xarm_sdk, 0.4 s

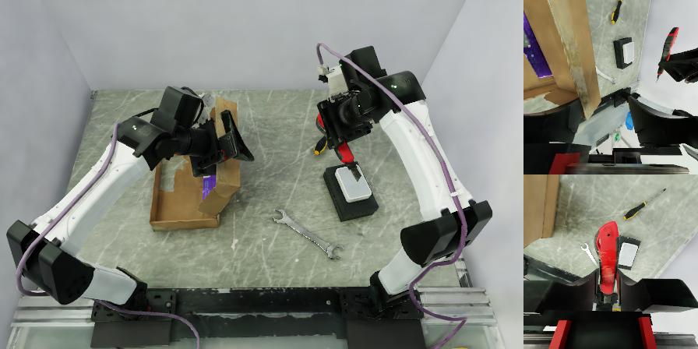R 313 -185 288, 43 21 -88, 45 -89 0, 34. L 261 56 274, 38 -60 -70, -1 -76 65, 89. Camera -189 2 958, 52 -1 -85, -1 -100 1
right.set_servo_cartesian([313.5, -184.7, 287.7, 179.8, -28.4, 26.6])
right.set_gripper_position(324)
left.set_servo_cartesian([260.7, 55.7, 274.0, 137.3, -17.3, 14.8])
left.set_gripper_position(850)

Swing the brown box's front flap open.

right.set_servo_cartesian([313.5, -184.7, 287.6, 179.8, -28.4, 26.6])
right.set_gripper_position(0)
left.set_servo_cartesian([277.6, 40.2, 272.4, 137.1, -19.1, 18.2])
left.set_gripper_position(848)
